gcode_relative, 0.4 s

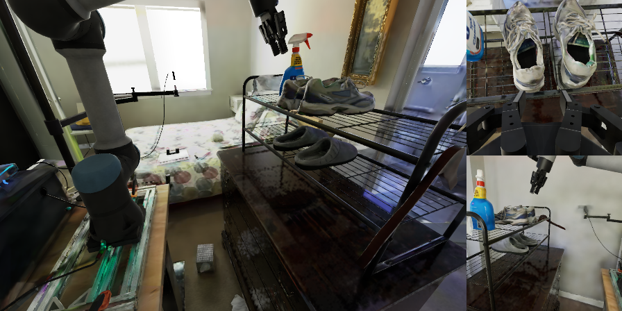R 583 80 514, 42 -6 -91, -3 -100 5, 45. Camera 265 -545 474, 22 87 -44, 97 -25 -3

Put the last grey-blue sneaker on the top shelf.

G91 G1 X-0.4 Y0.0 Z0.1 A0.0 B0.0 C0.0 S45.0
